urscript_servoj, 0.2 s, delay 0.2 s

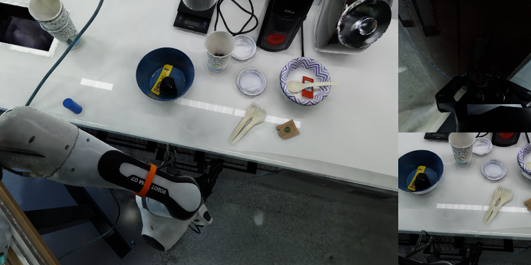R joints 9 67 -45 -99 137 122 -55, 686 -306 -115, 81 10 -57, 49 41 77, 31. Camera 575 -324 732, 16 18 -97, 74 -67 0
servoj([0.1542, 1.1761, -0.7802, -1.7274, 2.3977, 2.1350, -0.9639])
rq_move(161)

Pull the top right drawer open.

servoj([0.1318, 1.1807, -0.7855, -1.7354, 2.3899, 2.1322, -0.9464])
rq_move(255)
